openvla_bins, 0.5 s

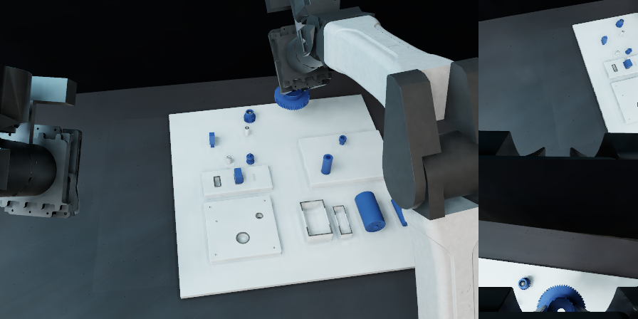R 93 -123 905, -17 -1 98, 96 -20 17, 30. L -223 60 651, 8 5 100, 99 7 -9, 30. Camera 708, -2 -65 -76

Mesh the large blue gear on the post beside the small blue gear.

92 142 113 135 113 111 61 128 128 128 128 128 128 102
